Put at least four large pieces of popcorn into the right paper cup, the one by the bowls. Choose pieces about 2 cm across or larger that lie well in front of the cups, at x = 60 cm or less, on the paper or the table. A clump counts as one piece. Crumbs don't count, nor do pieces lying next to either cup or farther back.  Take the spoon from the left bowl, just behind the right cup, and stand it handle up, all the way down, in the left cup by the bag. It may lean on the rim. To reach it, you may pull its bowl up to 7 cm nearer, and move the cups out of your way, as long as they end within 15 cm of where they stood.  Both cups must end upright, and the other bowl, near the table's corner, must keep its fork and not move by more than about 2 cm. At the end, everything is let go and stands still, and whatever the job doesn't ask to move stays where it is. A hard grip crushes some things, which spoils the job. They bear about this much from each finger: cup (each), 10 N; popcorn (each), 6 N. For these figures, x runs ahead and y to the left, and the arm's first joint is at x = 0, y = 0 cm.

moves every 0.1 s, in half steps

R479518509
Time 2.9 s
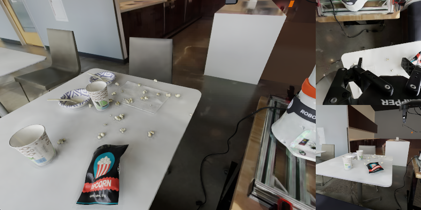C538 R539512347507600500441504419089e648452312

R456538518
R437554525
R425566530500500502500
R422570533
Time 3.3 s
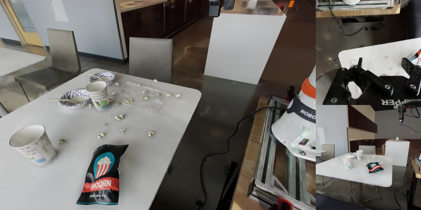C538 R531518350505600499442503419089e642449315

R422568535
R424566535
R424564535502500502500
R422562535
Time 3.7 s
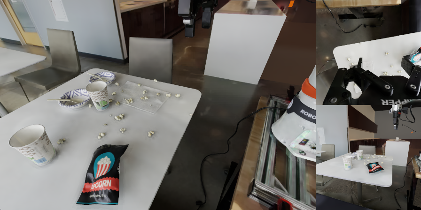C538 R521529354505600499441502419089e631443319

R422560535502498502500
R420558537
R419556539
R417556540502498502500
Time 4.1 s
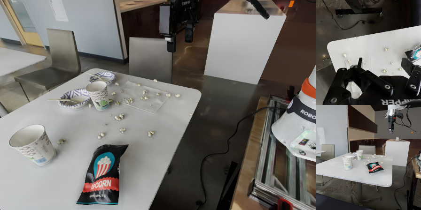C538 R512537357504600499442501419089e621440324

R415558540
R415558540
R415558540504500501500
R412558538
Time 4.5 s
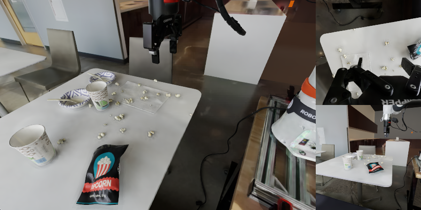C538 R502546362503600499443500418089e608438331

R412558538
R412560536502502502500
R410560537
R414556536503502504500
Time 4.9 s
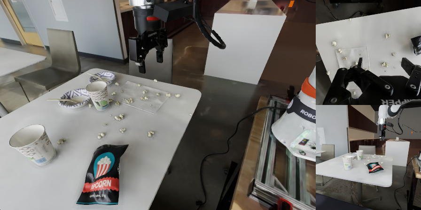C538 R490557366502600499443500418089e594439339

R431542530
R441534526
R449528523
R453522523
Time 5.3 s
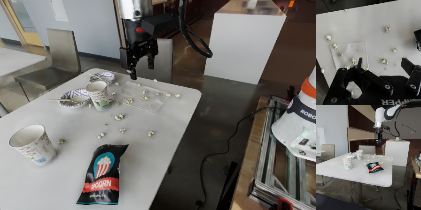C538 R483563369502600499443500418089e585442345

R457520522
R462516519
R466514519
R470512518
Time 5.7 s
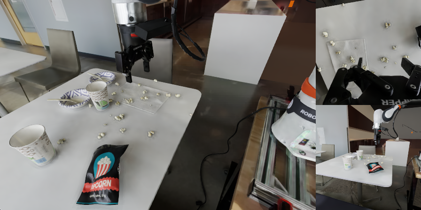C538 R479566370502600499443500418089e580444347

R472510518
R474510518
R474510518
R478506517
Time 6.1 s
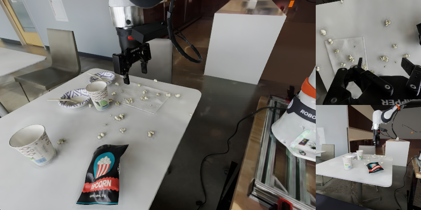C538 R476568371502600498443500418089e578445349

R484502514
R486498514
R490496514
R490496514
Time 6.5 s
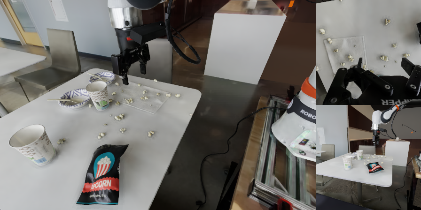C538 R476568371502600498443500418089e577445349

R492498513
R493498511
R495500507
R497500505
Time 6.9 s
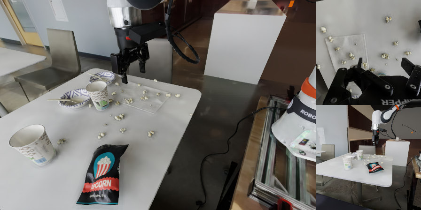C538 R475568373501600500442501418089e577445350

hold
hold
hold
hold
R505522481500484502460
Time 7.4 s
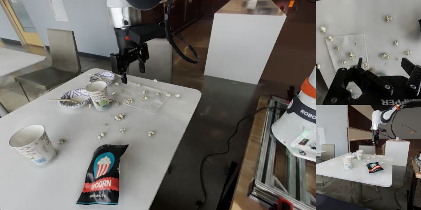C538 R474568373501600500442501418088e576446350

R509544462500470500460
R514564444498456500460
R521574433498448500462
R523576430498446500472
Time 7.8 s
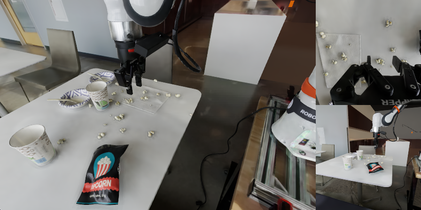C538 R475576366500600500458500409050e574447350

R525574432500444500482
R525572434500444500493
R526570436500444500500
R524566440500448500500
